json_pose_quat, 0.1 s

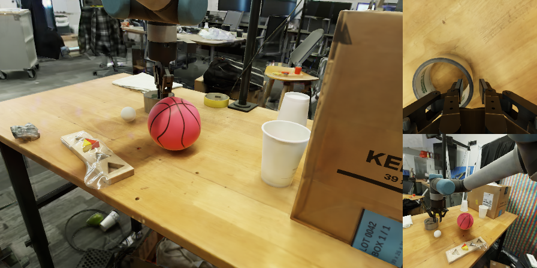R 676 125 53, 0 0 -100, -56 -83 0, 26. Camera 115 -371 312, 76 48 -44, 56 -83 6
{"arm": {"position": [0.676, 0.125, 0.053], "rotation": [0.000, 0.956, -0.293, -0.001], "gripper": 0.026}}

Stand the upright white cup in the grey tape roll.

{"arm": {"position": [0.676, 0.125, 0.068], "rotation": [0.001, 0.956, -0.293, -0.001]}}
